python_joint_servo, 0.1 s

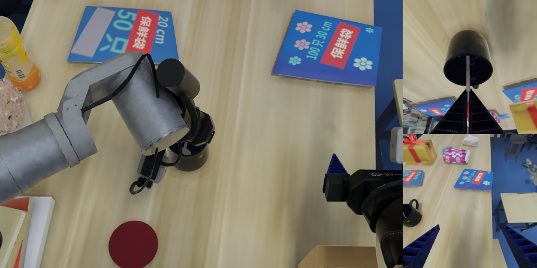R joints -12 -7 -7 -138 -13 87 -92, 444 -218 241, 82 12 -57, 14 -99 -1, 103. L joints -65 32 -54 -73 50 67 -123, 531 66 109, 34 -12 -93, 34 94 0, 5. Camera 136 -10 884, 44 6 -90, 14 -99 0
right.servo_j([-0.201, -0.115, -0.114, -2.416, -0.231, 1.512, -1.610])
right.gripper.move(0.103)
left.servo_j([-1.141, 0.567, -0.940, -1.279, 0.877, 1.170, -2.143])
left.gripper.move(0.005)

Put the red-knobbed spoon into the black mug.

left.servo_j([-1.172, 0.534, -0.935, -1.195, 0.901, 1.172, -2.109])
left.gripper.move(0.000)
